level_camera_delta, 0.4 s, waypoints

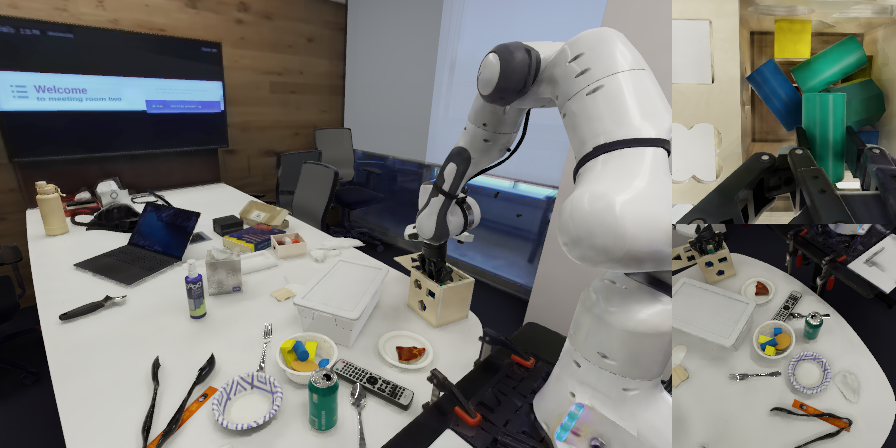R 329 552 969, 14 99 7, 45 0 -90, 30. Camera 662, 1 34 94, 100 -2 0

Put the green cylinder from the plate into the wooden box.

R500504504501501499470
